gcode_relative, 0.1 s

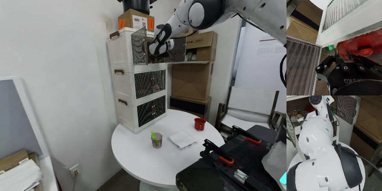R 903 -128 600, 69 -34 -64, 41 91 -3, 37. Camera -5 477 594, 86 -42 -30, -46 -89 -6

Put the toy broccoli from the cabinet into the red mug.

G91 G1 X-0.6 Y-1.1 Z1.1 A-3.4 B0.3 C2.2 S36.8
